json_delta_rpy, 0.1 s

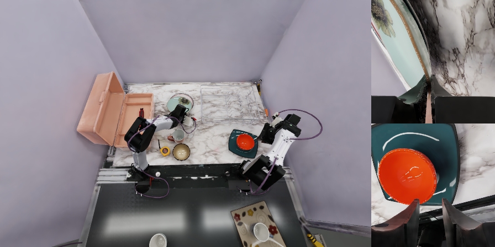R 174 -405 146, 42 2 -91, -38 -90 -20, 28. L 417 105 51, 66 -19 -73, -69 22 -69, 6. Camera -167 41 950, 49 0 -87, -1 -100 0

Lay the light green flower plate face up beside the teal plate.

{"right": {"grip": 0.32}, "left": {"position": {"x": -1.0, "y": 0.5, "z": 1.6}, "grip": 0.00}}
